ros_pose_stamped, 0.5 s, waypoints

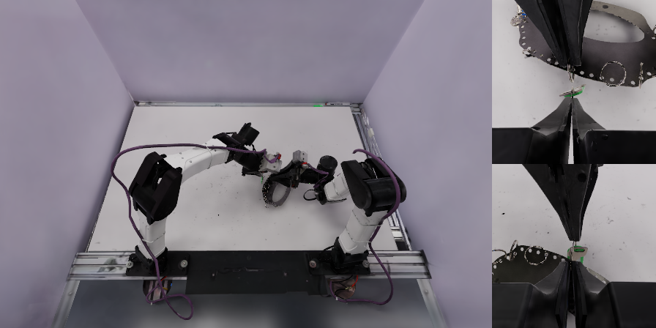R 294 -98 91, 16 99 -4, 99 -16 -1, 2. L 305 -51 93, -8 -67 -73, -95 26 -14, 3. Camera -110 11 854, 52 -1 -86, -1 -100 0
right_pose: {position: {x: 0.2944, y: -0.0984, z: 0.0907}, orientation: {x: -0.550, y: -0.465, z: -0.525, w: 0.452}}
right_gripper: {position: 0.0020}
left_pose: {position: {x: 0.3046, y: -0.0509, z: 0.0933}, orientation: {x: 0.544, y: -0.756, z: 0.268, w: 0.247}}
left_gripper: {position: 0.0033}

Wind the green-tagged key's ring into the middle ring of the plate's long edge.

right_pose: {position: {x: 0.2959, y: -0.0959, z: 0.0896}, orientation: {x: -0.551, y: -0.465, z: -0.525, w: 0.452}}
right_gripper: {position: 0.0000}
left_pose: {position: {x: 0.3047, y: -0.0513, z: 0.0936}, orientation: {x: 0.543, y: -0.756, z: 0.269, w: 0.247}}
left_gripper: {position: 0.0000}
